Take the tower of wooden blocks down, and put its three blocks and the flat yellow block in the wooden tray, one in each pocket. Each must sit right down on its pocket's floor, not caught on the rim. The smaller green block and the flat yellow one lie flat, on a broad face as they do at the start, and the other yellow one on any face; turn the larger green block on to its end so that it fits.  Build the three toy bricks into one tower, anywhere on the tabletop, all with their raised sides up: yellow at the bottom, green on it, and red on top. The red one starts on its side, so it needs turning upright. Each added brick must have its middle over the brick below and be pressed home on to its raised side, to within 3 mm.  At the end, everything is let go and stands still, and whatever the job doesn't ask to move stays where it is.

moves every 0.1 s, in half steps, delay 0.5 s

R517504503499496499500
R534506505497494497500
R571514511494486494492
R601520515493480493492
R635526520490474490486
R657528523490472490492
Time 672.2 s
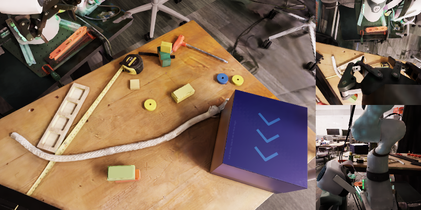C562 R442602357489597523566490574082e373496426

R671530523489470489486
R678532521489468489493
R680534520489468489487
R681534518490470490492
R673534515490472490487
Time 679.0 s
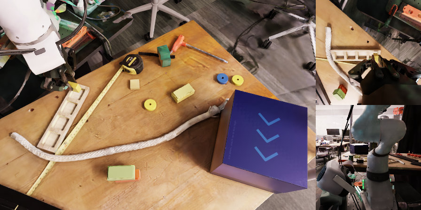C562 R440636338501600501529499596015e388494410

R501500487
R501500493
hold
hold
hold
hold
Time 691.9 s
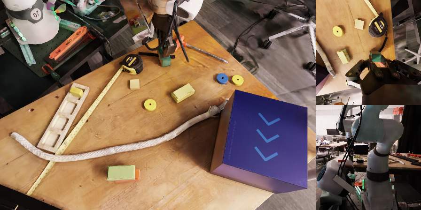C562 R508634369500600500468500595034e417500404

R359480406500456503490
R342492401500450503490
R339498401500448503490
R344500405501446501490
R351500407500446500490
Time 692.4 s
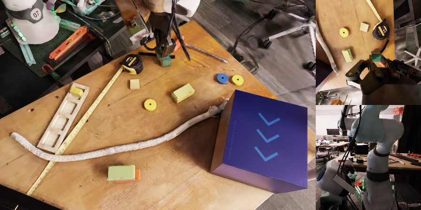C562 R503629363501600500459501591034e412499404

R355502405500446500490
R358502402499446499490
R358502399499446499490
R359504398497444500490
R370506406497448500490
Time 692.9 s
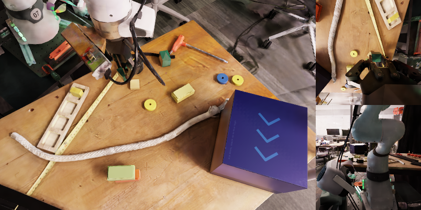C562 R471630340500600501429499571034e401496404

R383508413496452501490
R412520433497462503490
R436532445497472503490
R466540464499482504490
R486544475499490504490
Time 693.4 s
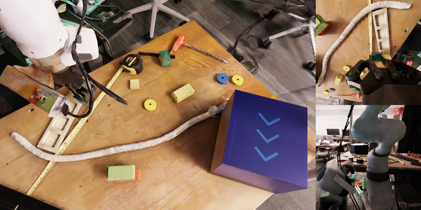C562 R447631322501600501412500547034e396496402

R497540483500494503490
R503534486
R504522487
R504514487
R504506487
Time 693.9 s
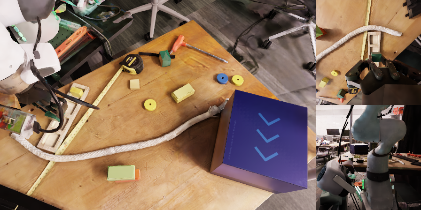C562 R434635314501600500405501531034e396496398

R506504489
R506502489
R506502489
R506504489
R503504491
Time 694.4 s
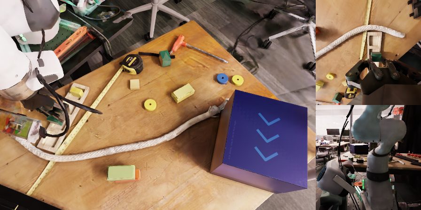C562 R434638314501600501404500530034e398497395

R503504494
hold
hold
hold
hold
hold
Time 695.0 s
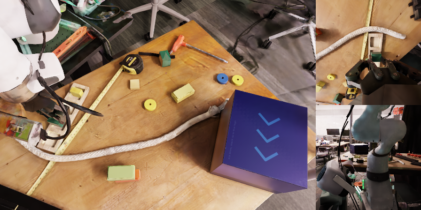C562 R434639312500600500404500529034e399498395

hold
hold
R500498503
hold
hold
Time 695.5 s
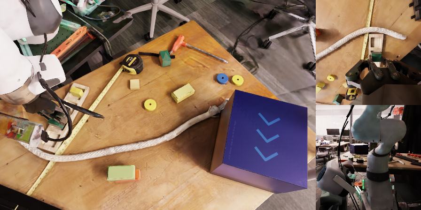C562 R435639312500600500404500529034e400498394

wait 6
R501502501
R501506499499500501490
R501508499
R500510500
R500514500
R499518499
R499522499
R499526499
R500524497
R500520497
R501516499
R501514499
R501512499
R500512497
R501512499
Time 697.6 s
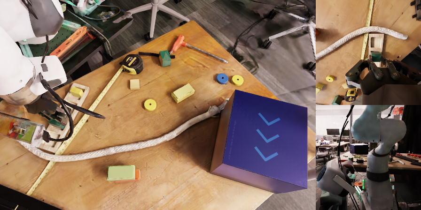C562 R434641312500600500404500530034e400498393

R501510499
R501506499
hold
hold
R501496499
R501496499
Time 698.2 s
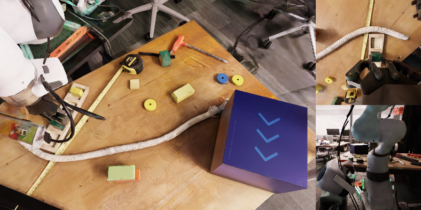C562 R434642312499600500404500530034e401499392

R500496497
R500496497
R500496497
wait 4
R499498501500500500522
R499498501500500500522
R499498501500500500522
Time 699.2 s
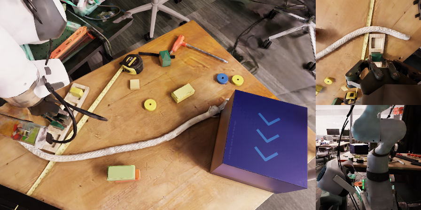C562 R435642312499600499404500529034e402499392

R499498501500500500515
R499480501500500500507
R500462503
R524444518511494500500
R547430535520490500500
R588444559533482501500
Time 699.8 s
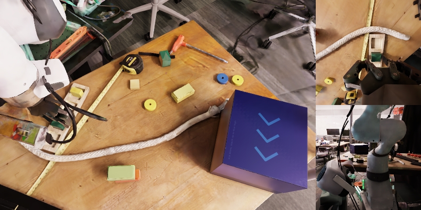C562 R435642312499600499404500529056e401499392

R619464575542476500500
R642486586551472500500
R651504586554470502500
R652518579555468504500
R652524574555468504500
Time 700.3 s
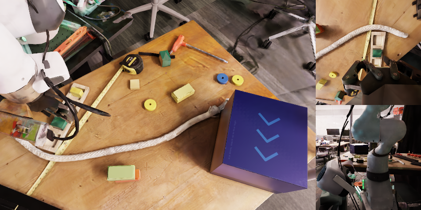C562 R440634315500600507403498526055e401498394

R652528571557468505500
R651526569557470505500
R652526568557470505500
R652526568555468504500
R646528565554470502500e608648404
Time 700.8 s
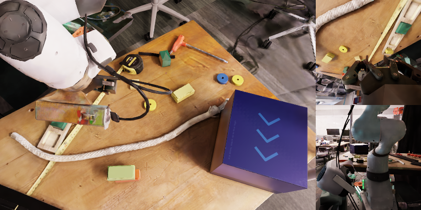C562 R467629334498592538400496507055e411503390

R639532564552470504500e601664409
R607544557542478505500
R578556549533484507500
R543558534520494508500
R517552525511498508500
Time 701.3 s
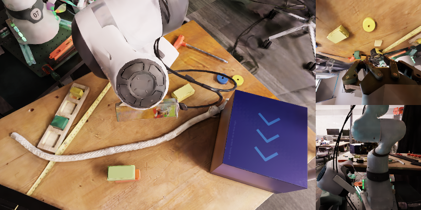C562 R498629353487572568401499483055e430520376

R504536513506500508500
R499522507503500508500
R497514503500500508500e501514490
R497512503500500508500e501512490
R494514503500502508500
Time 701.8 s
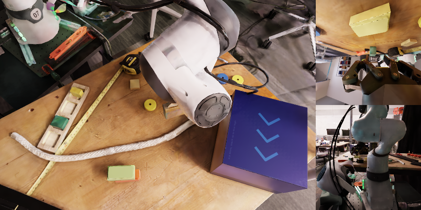C562 R510636362481560578403503474055e439534368

R490520499499500510500
R490520499499500510500
R493516501499498507500
R497508500
hold
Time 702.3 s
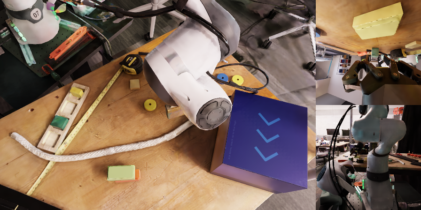C562 R511636363482559579403504475055e440537367

R500496497
R500494497
hold
hold
hold
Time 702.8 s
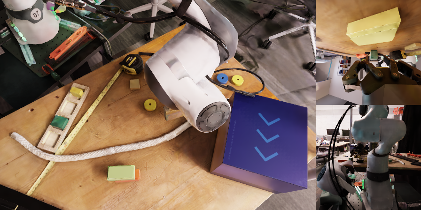C562 R510639363479558579403500474055e440539366

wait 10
R499506513500494500500
R499514524500486500500
R496520533500486500500
R498528540499488499500
R497528534500492497500
R497528525499494496500e496498496
R502522513497496494500e493498493
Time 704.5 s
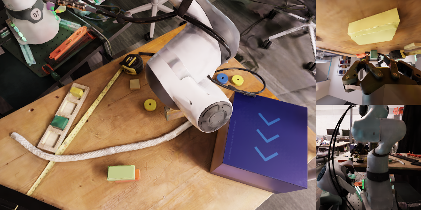C562 R509639363478558578404500473055e441539366

R504516504497498494500
R507510499
R507510496
R508510497
R510510498
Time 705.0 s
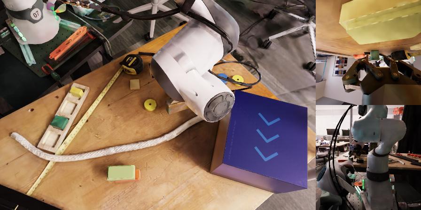C562 R508642369472557577405498467055e441539367

R507508501
R504506501
hold
hold
hold
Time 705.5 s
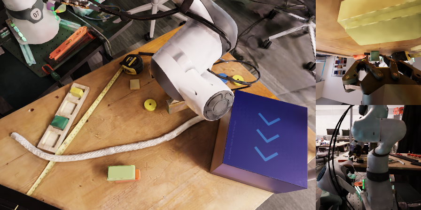C562 R508642369473558577405499468055e441539367

hold
hold
hold
hold
R500500500500500500460
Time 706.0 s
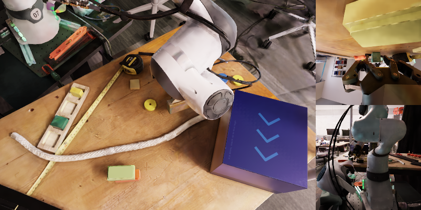C562 R509643369474559577405500468055e441539367

R500498500500500500460
R500498500500500500460
R500498500500500500460
R500498500500500500465
R500500500500500500473
R500480500500500500473
R499462499500500500473
R494424497497502500490
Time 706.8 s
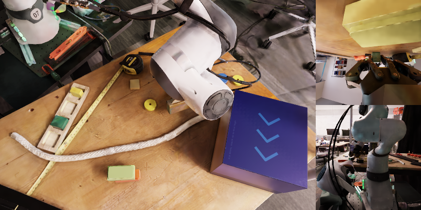C562 R509643369474559577405500468028e441539367

R487390493494502500490e458432515
R450384474473510502490e424378543
R412394456452518503490
R376428440432524503490
R355456439421528504490
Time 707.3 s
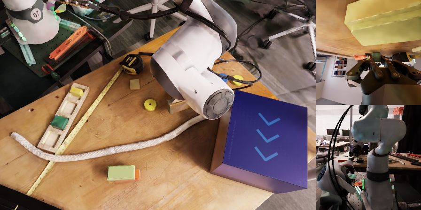C562 R509641368474559576405501468028e438535368

R344478442417530505490
R341488445415530504490
R343490446415532501490
R347490445417532499490
R350486442417532496490
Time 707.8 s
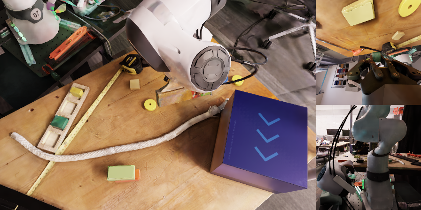C562 R497626355482582555403493478028e424515379

R354484440417532496490
R362482440418532495490
R369482442421532492490
R384482447429528492490
R398482453436526491490
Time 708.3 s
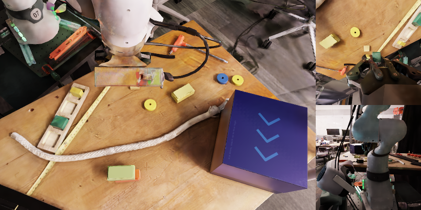C562 R471627341485599508401486499028e405498400

R418484458446524492490
R432488461453522491490
R447496465460520492490
R457504466466518492490
R476514473476514490490
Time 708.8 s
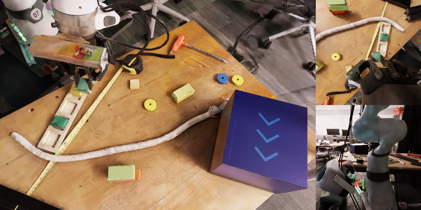C562 R448627330484592464402490518028e394494415

R490522479484512490490
R503526483491510492490
R510528484494508492490
R515526484497508492490
R517522480497508492490
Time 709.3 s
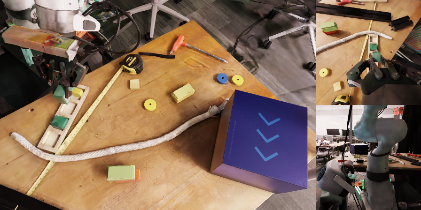C562 R437629325482582446403496526028e394494418

R520516477497508492490
R518512476497506492490
R517506474499506493490
R517500474497506494490
R517496474496508493490
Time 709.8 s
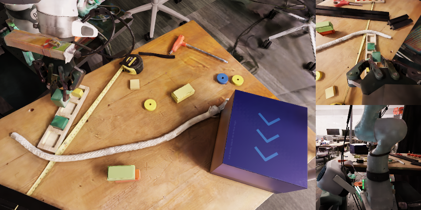C562 R435634326482581444404497526028e396494415

R515494476496508493490
R515494476496508493490
R513494476497506494490
R513494479497506494490
R508498486
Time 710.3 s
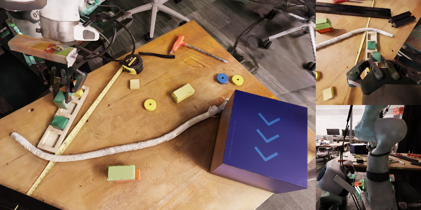C562 R436637326482582445404497526028e397494411

R504500493
hold
hold
hold
R496498501
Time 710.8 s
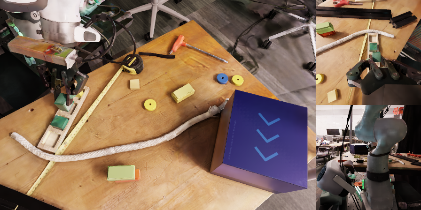C562 R438636323483581444404500529028e397495410

R496498501
R496498501
R496498501
R496498501
R496498501
R496498501
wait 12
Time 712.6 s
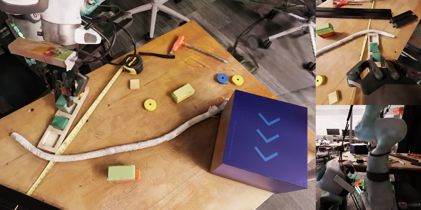C562 R438636323483581444404500530027e397495409

hold
R504500501501498501490
R506500500
R506504500
R506506500
R506510500
R506512500
R506516500
R506518500
R507522501
R507526501
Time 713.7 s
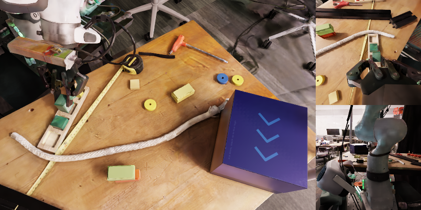C562 R438636323483581444404500529027e397495409

R507528501
R507528499
R508524497
R510518496
R511514494
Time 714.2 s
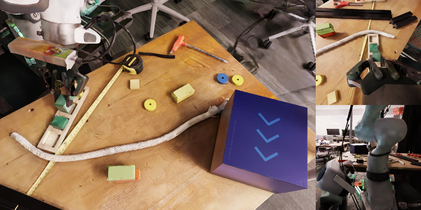C562 R437637323483581443404500529027e397495408

R513512493
R513512493
R510512493
R508510494
R506506497
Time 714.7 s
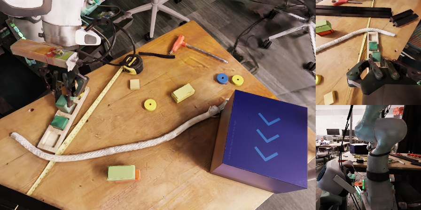C562 R437639324483581444404500529027e398495406

hold
hold
hold
R497498503
R497498503
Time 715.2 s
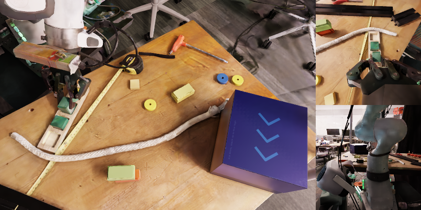C562 R438640323483581444404500529027e399495404

R497498503
R497498503
R497498503
R497498503
R497498503
R497498503
R497498503
R497498503
R497498503
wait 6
R503498497500500500522
R503498497500500500522
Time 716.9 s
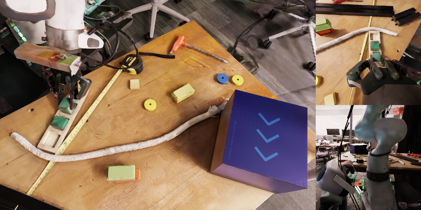C562 R438640324483581444404499529027e399496403

R501498499500500500522
R501500499500500500515
R504484504500500500507
R506468511
R527444529508494500500
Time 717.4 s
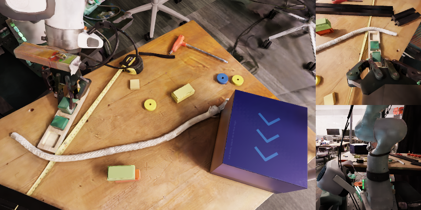C562 R438640324483581444404499529035e399495404

R547426546514488500500
R590438560531478497500
R624456571542468494500
R646482574555462492500
R658502568562458491500
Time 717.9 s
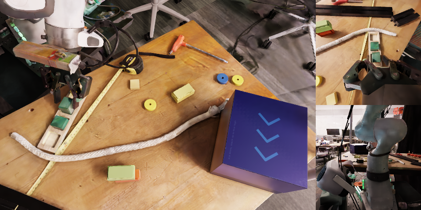C562 R439638324482582446405499530050e398495407

R653516558564460495500
R650528552564462498500
R630546541557468500500
R611560530548472500500
R571568516534482503500
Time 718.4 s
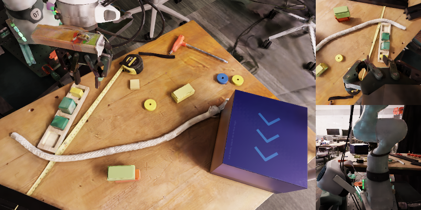C562 R461628337494594466401499514050e397494415

R541570507523488503500
R520554503516494504500
R513536501510496504500
R511520497507498501500
R510514498
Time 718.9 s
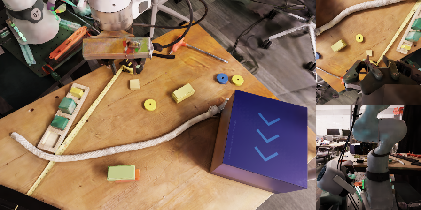C562 R482631345502600494400501495050e403496406

R508512500
R507514499
R506514500
R506512500
R503508500
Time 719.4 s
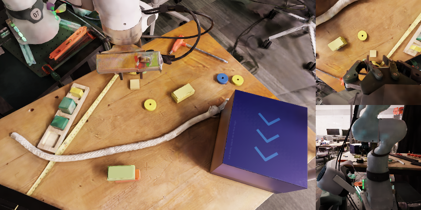C562 R484636346501600498400500493050e408498399

hold
hold
R499496501
R497496503
R497496503
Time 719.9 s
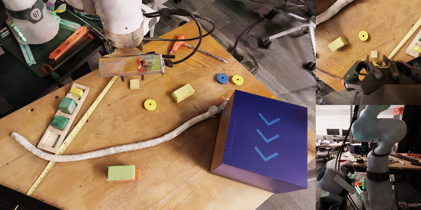C562 R485638346500600500400500492050e409499398

R496496501
R496496501
R496496501
R496496501
R496496501
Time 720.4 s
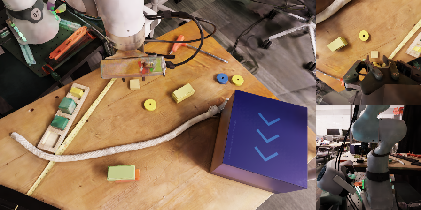C562 R485638346500600501400500492050e410499397

R496496501
R496496501
R496498501
hold
R496502501
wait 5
R501512499
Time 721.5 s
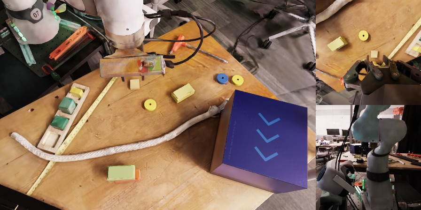C562 R485638346500600501400500492050e409499398

R503526500
R504538499
R508550497
R510550496
R510546493
R510536490
R510526490
R510518490
